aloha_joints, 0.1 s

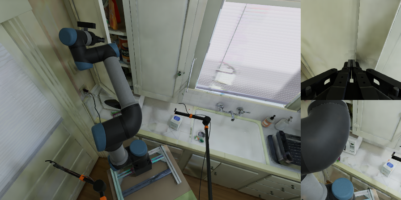R joints -178 -95 68 -117 -125 22, 530 13 989, 69 -55 -48, -62 -78 0, 1. Camera -411 96 1433, 60 -27 -75, -41 -91 0
[-3.099, -1.665, 1.179, -2.037, -2.185, 0.383, 0.01]

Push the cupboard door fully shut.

[-3.205, -1.612, 1.054, -2.006, -2.099, 0.312, 0.00]
